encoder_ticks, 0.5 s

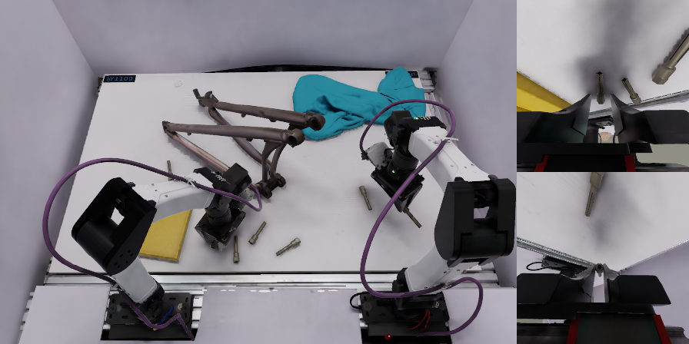R joints 3 92 67 -70 2 -32, 231 -321 96, -8 -5 -100, 58 -81 0, 17. L joints -41 95 51 -47 0 -10, 169 154 14, 0 0 -100, -51 -86 0, 42. Camera -176 24 953, 51 1 -86, 0 -100 -2
2078,3097,2810,1253,2072,1683,17,1586,3130,2629,1514,2048,1934,42

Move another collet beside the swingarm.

2078,3097,2810,1253,2072,1683,0,1586,3130,2629,1516,2048,1934,0
